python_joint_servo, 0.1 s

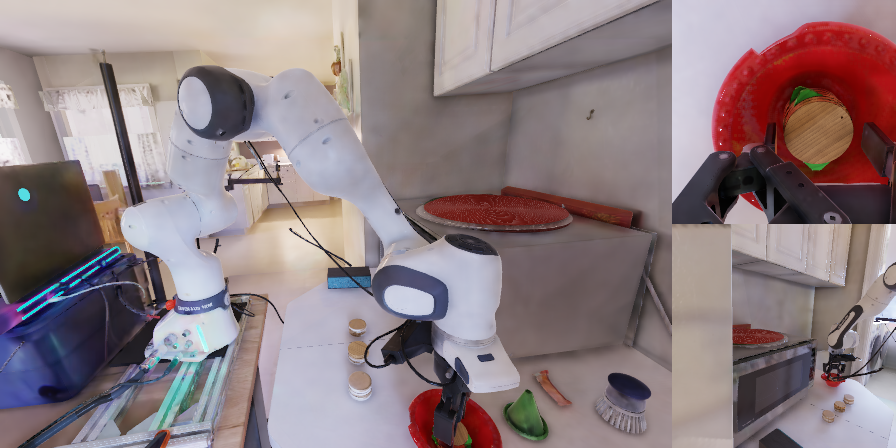R joints -36 34 6 -115 -6 148 18, 523 -301 42, 0 0 -100, 67 75 0, 65. Camera 320 -645 523, 5 96 -28, 100 -6 -5
arm.servo_j([-0.625, 0.585, 0.101, -2.004, -0.109, 2.586, 0.318])
arm.gripper.move(0.065)

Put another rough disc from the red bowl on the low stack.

arm.servo_j([-0.624, 0.582, 0.099, -2.008, -0.111, 2.581, 0.321])
